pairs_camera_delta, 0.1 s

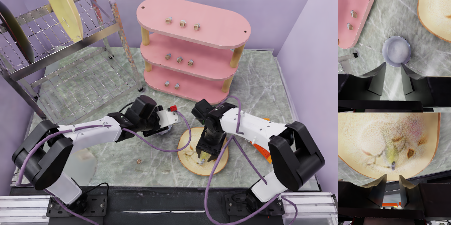R 134 162 944, -2 51 86, 90 38 -21, 31. L -54 41 984, 50 -4 86, 29 95 -13, 38. Camera 947, 1 -51 -86

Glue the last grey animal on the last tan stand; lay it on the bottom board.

R: position x=+0 y=+0 z=+0 grip=+1 | L: position x=-30 y=+53 z=-25 rotation rx=-7.5 ry=-5.8 rz=+21.5 grip=-1
